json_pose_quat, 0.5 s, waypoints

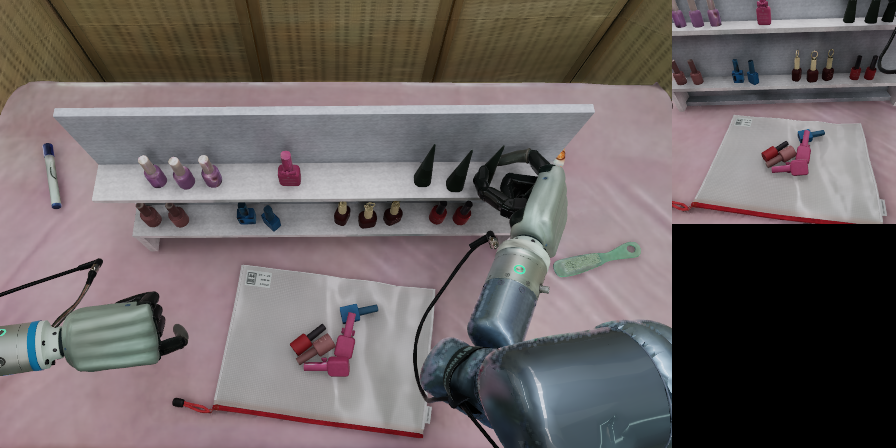R 536 -224 270, 82 58 -1, 57 -82 -2, 15, tips -26 97 109, -47 116 132, -43 80 86, -55 81 70, -70 83 57. L 335 221 152, 20 -20 -96, -6 -98 19, 32, tips 5 93 119, 22 124 140, 25 80 89, 38 82 73, 54 83 61. Camera 222 -27 857, 36 1 -93, 2 -100 0
{"right": {"position": [0.536, -0.224, 0.270], "rotation": [0.220, -0.679, -0.207, -0.669], "gripper": 0.015, "thumb": [-0.026, 0.097, 0.109], "index": [-0.047, 0.116, 0.132], "middle": [-0.043, 0.080, 0.086], "ring": [-0.055, 0.081, 0.070], "little": [-0.070, 0.083, 0.057]}, "left": {"position": [0.335, 0.221, 0.152], "rotation": [0.100, 0.990, -0.021, 0.101], "gripper": 0.032, "thumb": [0.005, 0.093, 0.119], "index": [0.022, 0.124, 0.140], "middle": [0.025, 0.080, 0.089], "ring": [0.038, 0.082, 0.073], "little": [0.054, 0.083, 0.061]}}

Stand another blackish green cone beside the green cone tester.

{"right": {"position": [0.536, -0.225, 0.270], "gripper": 0.031, "thumb": [-0.027, 0.096, 0.111], "index": [-0.047, 0.121, 0.133]}, "left": {"position": [0.338, 0.200, 0.146], "rotation": [0.088, 0.992, -0.027, 0.091], "gripper": 0.021, "thumb": [0.005, 0.093, 0.118], "index": [0.022, 0.120, 0.139]}}
